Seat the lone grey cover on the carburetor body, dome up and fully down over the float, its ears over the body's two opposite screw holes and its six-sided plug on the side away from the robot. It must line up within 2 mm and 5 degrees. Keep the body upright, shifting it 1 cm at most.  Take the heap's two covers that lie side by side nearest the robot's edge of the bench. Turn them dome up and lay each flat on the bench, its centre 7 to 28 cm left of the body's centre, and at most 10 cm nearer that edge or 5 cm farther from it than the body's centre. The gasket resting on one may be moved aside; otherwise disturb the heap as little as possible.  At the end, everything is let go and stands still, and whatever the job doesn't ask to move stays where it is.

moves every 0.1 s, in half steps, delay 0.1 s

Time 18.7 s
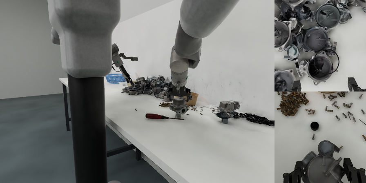C511 R551546432519569569596500474064e534465313 L490544548547587518537500407072e388469507

hold
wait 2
R496472490
R492444477
R494430472500500500507
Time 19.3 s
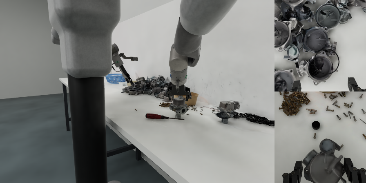C511 R549543430519570569596500474065e534462312 L490544548547587518537500407072e388469507

R496428472501500498507
R500454485501500498505
R503482497
R504496502
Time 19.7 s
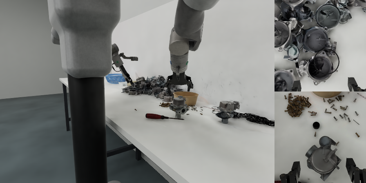C511 R548533426519570569596500473072e532454306 L490544548547587518537500407072e388469507

R502496501
R502496501
R502496501
R502498501
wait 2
L512506503500484500495
L526512504500468500495
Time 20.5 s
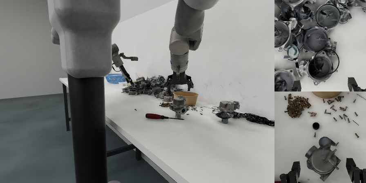C511 R549533426519570569596500473072e532454306 L490545549546587520539501408072e389471506

L538514496497464497492
L542512498497464497495e552568474
L537516500499468497493e550548484
L532516502501472498495
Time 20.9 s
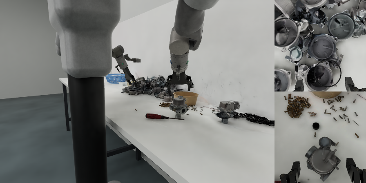C511 R549533426519570569596500473072e532454306 L496548550539587531562500421063e397485500

L521524496498482499500
L513526495498494499500e510498506
L503524499e498484516
L497520501
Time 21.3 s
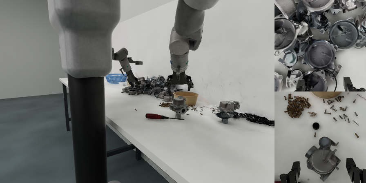C511 R549533426519570569596500473072e532454306 L499552550536586535570500428060e403490498

L500516500
L500516500
L500516500
L501516498e499492508
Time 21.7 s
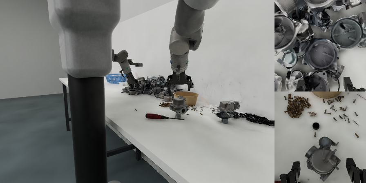C511 R549533426519570569596500473072e532454306 L499555550536587535569500428060e402489500

L501510498e498490510
L498504499500500500485
L501502498500500500485
L501502498500500500490
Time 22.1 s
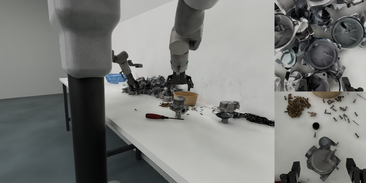C511 R549533426519570569596500473072e532454306 L499557550536586535570500428052e402488501

L499502497500500500495
L499502497500500500495
L499502497500500500495
L499502497500500500505
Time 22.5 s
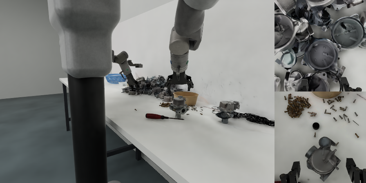C511 R549533426519570569596500473072e532454306 L499557550536586535570500428050e402488500

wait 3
L506478481
L513452464
L526462448
L529488441
L528504433
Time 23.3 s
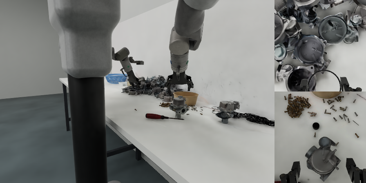C511 R549533426519570569596500473072e532454306 L501551542535586536570501429050e403490498

L518502456e508506497
L513516475e506500502
L509526489
L507528488
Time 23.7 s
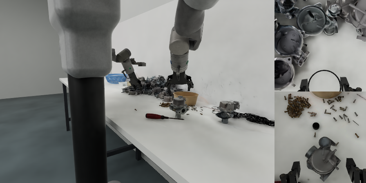C511 R549533426519570569596500473072e532454306 L504554533536586535570500428050e404493496

L504522495
L504520502
L503518503
L503514503
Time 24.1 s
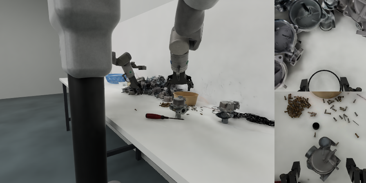C511 R549533426519570569596500473072e532454306 L505560532536587535570500428050e404494495

L503510503
L503510503
L503512503
L503508503
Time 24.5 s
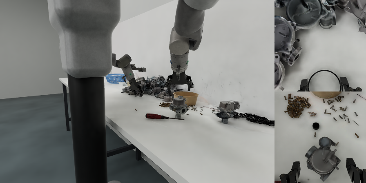C511 R549533426519570569596500473072e532454306 L505563532536587535570500428050e405494495

L503500503
L505496504
L505496504
L505496504
L503496503
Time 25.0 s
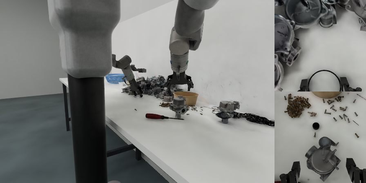C511 R549533426519570569596500473072e532454306 L505564532536587535570500428050e405494494

L503498503
hold
hold
hold
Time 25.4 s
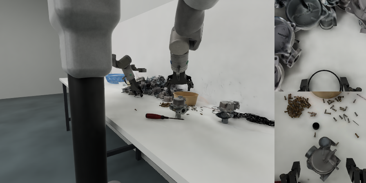C511 R549533426519570569596500473072e532454306 L505563532536586535570500428050e405494495

L500500500500500500514
L500500500500500500510
L500500500500500500506
hold
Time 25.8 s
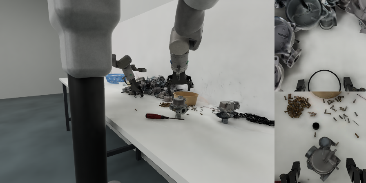C511 R549533426519570569596500473072e532454306 L505563532536586535570500428060e405494495

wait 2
L499456502
L497414501499500502500
L491418516497496503489
L484446528494492508489
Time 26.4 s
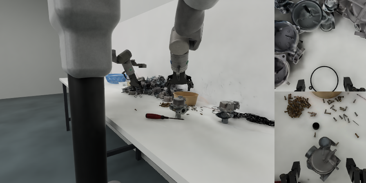C511 R549533426519570569596500473072e532454306 L504554532534588534570500429058e405493496

L477472536494490510478
L482486534494492508484e510478532
L480496528494492510490e505468541
L482496527496494509483
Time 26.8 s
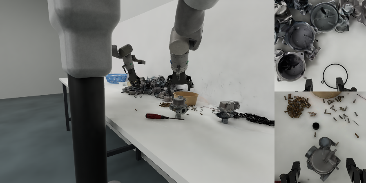C511 R549533426519570569596500473072e532454306 L500549537526592531574501433036e407491499

L485498520497496507484
L488500514498496506490e499472528
L490498513498496506500e496464535
L487498516500498506500
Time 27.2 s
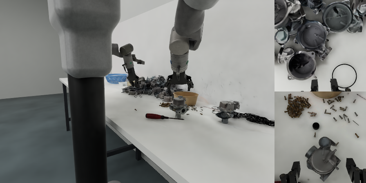C511 R549533426519570569596500473072e532454306 L498549541521593529577503436020e408487504

L488500514498498506500
L489502511496496505500
L495500507e499476519
Le497478518
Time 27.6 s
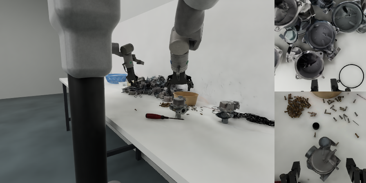C511 R549533426519570569596500473072e532454306 L496549543517595527578504438020e409484507

L497498503
hold
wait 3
L502520510500510500500
L508536518500518500500
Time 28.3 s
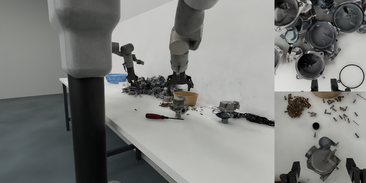C511 R549533426519570569596500473072e532454306 L496549544518595527577504436020e408481509

L501532518499512502500
L502526510499506502500e506488511
L503526508500506500500e506488511
L500522511
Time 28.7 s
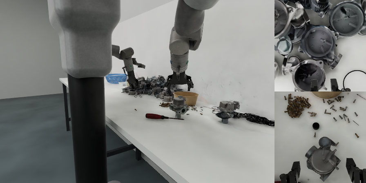C511 R549533426519570569596500473072e532454306 L497556546520595525571504430020e409481510

L500514506
L501512503
L502512501
L502514501e503492508
